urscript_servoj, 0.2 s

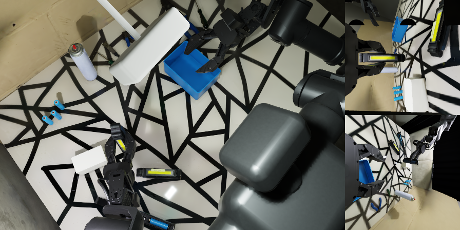R joints 22 -49 -27 -135 -28 41 64, 377 -217 229, 31 76 -57, 93 -37 1, 70. L joints -55 83 -80 -140 -102 -14 -19, 403 114 183, 61 -63 -47, 68 73 -9, 35. Camera 130 190 1201, 18 -22 -96, -78 -63 0
servoj([0.3874, -0.8529, -0.4684, -2.3505, -0.4923, 0.7097, 1.1248]) # right
rq_move(90) # right
servoj([-0.9674, 1.4473, -1.3882, -2.4447, -1.7785, -0.2461, -0.3234]) # left
rq_move(171) # left

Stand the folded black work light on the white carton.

rq_move(89) # right
servoj([-0.8900, 1.5221, -1.4432, -2.3619, -2.0070, 0.0251, -0.1318]) # left
rq_move(255) # left
